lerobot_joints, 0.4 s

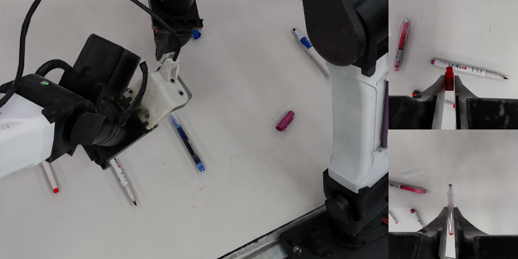R joints 12 110 86 -49 -8 29, 380 -181 79, 25 20 -95, -23 -94 -26, 8. L joints -56 108 76 -30 -3 30, 259 -41 66, 30 -37 -88, -95 -14 -27, 12. Camera -116 13 703, 46 -23 -86, -45 -89 0
{"right_j1.pos": 12.5, "right_j2.pos": 110.0, "right_j3.pos": 85.5, "right_j4.pos": -49.0, "right_j5.pos": -8.2, "right_j6.pos": 28.7, "right_grip.pos": 10, "left_j1.pos": -56.5, "left_j2.pos": 108.4, "left_j3.pos": 76.4, "left_j4.pos": -29.8, "left_j5.pos": -2.9, "left_j6.pos": 29.5, "left_grip.pos": 14}

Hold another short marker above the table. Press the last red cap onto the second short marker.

{"right_j1.pos": 13.0, "right_j2.pos": 104.1, "right_j3.pos": 80.6, "right_j4.pos": -49.6, "right_j5.pos": -24.2, "right_j6.pos": 15.0, "right_grip.pos": 0, "left_j1.pos": -48.3, "left_j2.pos": 102.5, "left_j3.pos": 72.6, "left_j4.pos": -21.5, "left_j5.pos": 7.8, "left_j6.pos": 58.2, "left_grip.pos": 0}
